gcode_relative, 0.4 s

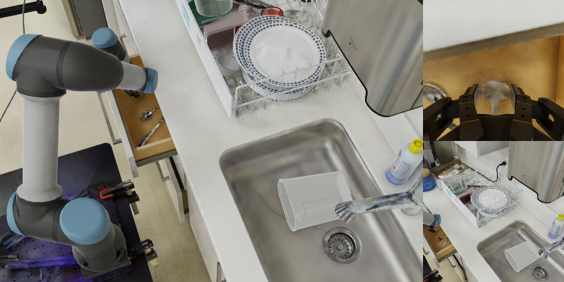R 260 556 -123, 22 -5 -97, 21 98 0, 43. Camera 132 -587 1419, 17 47 -86, 94 -34 0

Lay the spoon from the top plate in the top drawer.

G91 G1 X0.4 Y-0.6 Z-2.8 A0.0 B0.0 C1.4 S2.7
